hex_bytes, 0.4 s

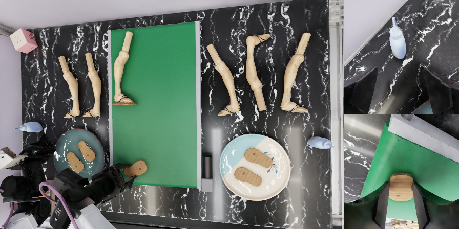R -282 652 -204, 3 100 -1, -47 2 88, 38. L -640 640 -112, -56 30 77, 82 4 58, 75. Camera 705, -20 98 -1, 98 20 0

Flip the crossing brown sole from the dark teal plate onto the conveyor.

800800800800800800FFF8018058037F27FE80A221
